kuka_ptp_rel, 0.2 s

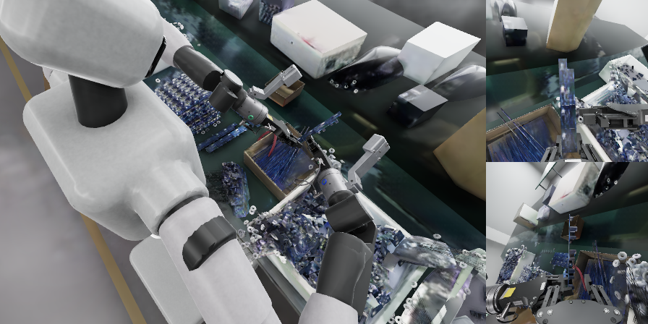R joints -26 67 11 -120 108 32 4, 405 -169 227, 56 74 -37, 30 -60 -74, 36. L joints -75 31 95 -117 -115 8 43, 391 -120 200, 46 -65 -61, -56 -74 37, 26. Camera -14 -338 807, 34 38 -86, 75 -66 0

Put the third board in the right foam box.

R: PTP_REL {A1 7.06, A2 -1.16, A3 -6.91, A4 1.20, A5 -0.12, A6 0.33, A7 -1.79}
R: GRIP(36.1)
L: GRIP(0.0)
